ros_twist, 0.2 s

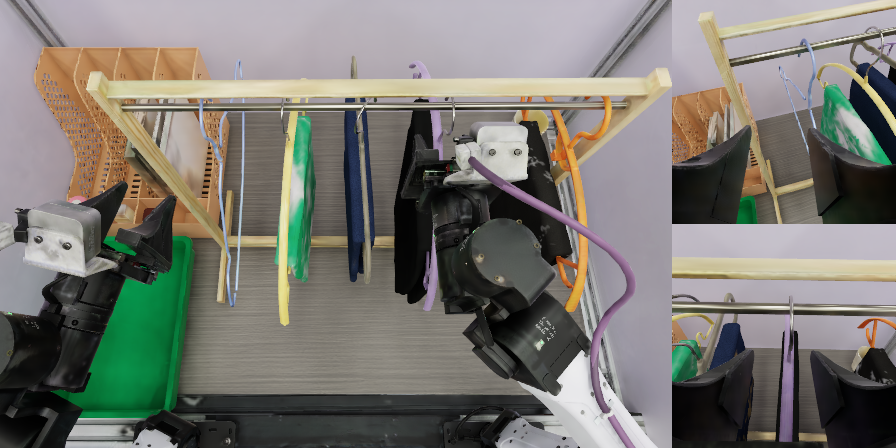R 366 -123 524, 100 2 5, 2 -100 1, 54. L 287 217 539, 97 -25 6, -24 -97 -10, 49. Camera 85 3 970, 37 0 -93, 0 -100 0

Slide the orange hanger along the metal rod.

right_twist: {linear: {x: -0.083, y: -0.055, z: 0.031}, angular: {x: 0.02, y: -0.02, z: 0.02}}
right_gripper: {position: 0.054}
left_twist: {linear: {x: 0.000, y: 0.000, z: 0.000}, angular: {x: 0.00, y: 0.00, z: 0.00}}
left_gripper: {position: 0.050}
